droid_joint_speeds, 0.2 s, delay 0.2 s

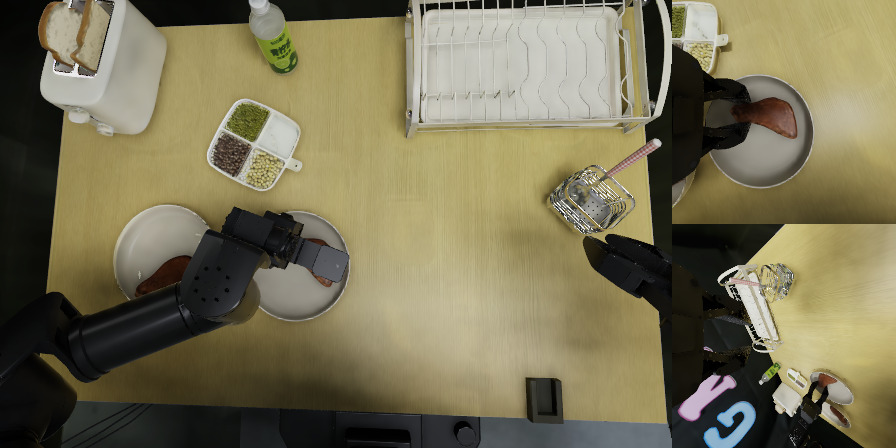R joints -51 -118 76 -142 62 -10 3, 348 -289 270, 62 44 -64, -10 86 49, 41. L joints -43 46 -77 -114 -34 47 -78, 357 166 25, 0 0 -100, -93 37 0, 33. Camera 300 1 854, 12 9 -99, 1 -100 -9

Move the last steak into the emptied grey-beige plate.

[0.00, 0.00, 0.00, 0.00, 0.00, 0.00, 0.00, 0.55, 0.00, -0.01, -0.01, 0.01, 0.00, 0.00, 0.00, 0.41]
